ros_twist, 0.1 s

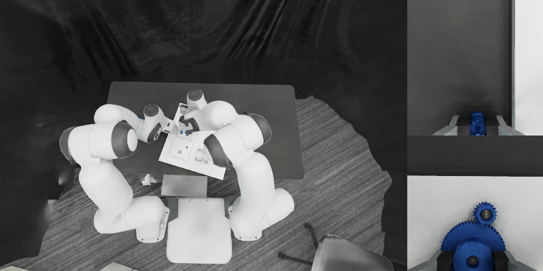R 520 1 33, 0 0 -100, -30 -95 0, 33. L 450 207 16, 0 0 -100, -30 -95 0, 12. Camera 39 -43 1177, 31 1 -95, -2 -100 -1

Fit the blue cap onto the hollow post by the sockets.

right_twist: {linear: {x: -0.002, y: 0.001, z: -0.007}, angular: {x: 0.00, y: 0.00, z: 0.00}}
right_gripper: {position: 0.044}
left_twist: {linear: {x: 0.000, y: 0.000, z: 0.000}, angular: {x: 0.00, y: 0.00, z: 0.00}}
left_gripper: {position: 0.000}
